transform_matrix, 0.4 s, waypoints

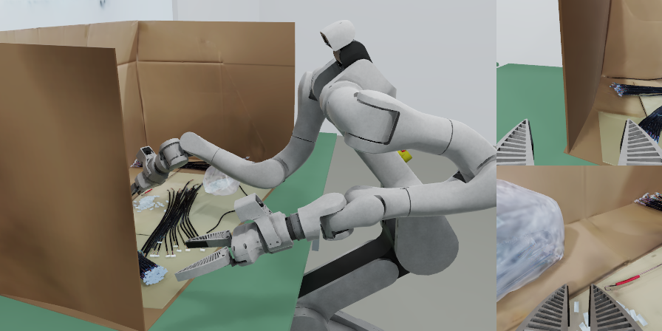R 654 -421 37, 56 -52 -64, -69 -73 0, 27. L 352 258 176, 94 -1 -34, -1 -100 1, 119. Base. Camera 187 1138 718, 3 -94 -34, -100 -3 0
right matrix: 0.466 -0.686 0.559 0.654 -0.441 -0.728 -0.525 -0.421 0.767 -0.002 -0.642 0.037; gripper: 0.027
left matrix: 0.337 -0.007 0.941 0.352 0.004 -1.000 -0.009 0.258 0.941 0.006 -0.337 0.176; gripper: 0.119
base: 0.000 0.000 0.000

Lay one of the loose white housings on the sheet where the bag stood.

right matrix: 0.466 -0.686 0.559 0.655 -0.441 -0.728 -0.525 -0.420 0.767 -0.002 -0.642 0.030; gripper: 0.028
left matrix: 0.337 -0.007 0.942 0.352 0.004 -1.000 -0.009 0.258 0.942 0.006 -0.337 0.176
